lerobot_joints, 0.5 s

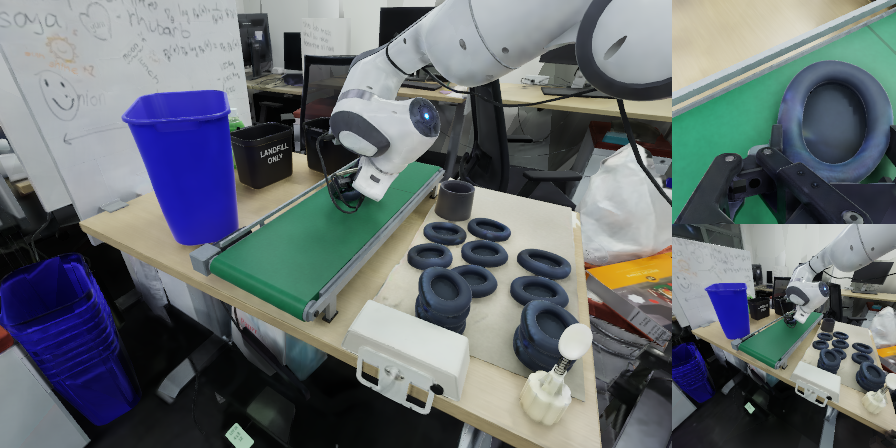R joints 13 59 -3 -65 142 195 50, 812 48 91, 72 -6 -69, -9 -100 0, 76. Camera 180 481 465, 72 -45 -53, -53 -85 0
{"j1.pos": 12.8, "j2.pos": 58.8, "j3.pos": -3.0, "j4.pos": -65.5, "j5.pos": 141.8, "j6.pos": 194.8, "j7.pos": 50.1, "grip.pos": 85}

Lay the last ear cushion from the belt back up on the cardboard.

{"j1.pos": 9.8, "j2.pos": 53.6, "j3.pos": 0.7, "j4.pos": -69.6, "j5.pos": 139.2, "j6.pos": 195.8, "j7.pos": 44.5, "grip.pos": 62}
